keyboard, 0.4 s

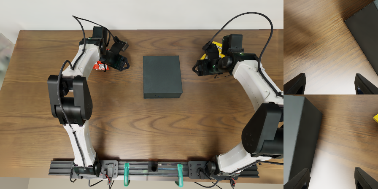R 254 670 366, -32 87 39, 94 24 23, 49. L -104 713 415, 48 85 19, 77 -31 -55, 55. Camera 794, -2 94 34, 100 2 0

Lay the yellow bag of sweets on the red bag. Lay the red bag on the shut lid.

R> d15 r4 w19 k1 e7 l2 z10 L> a24 r3 w3 k1 q6 j3 z12
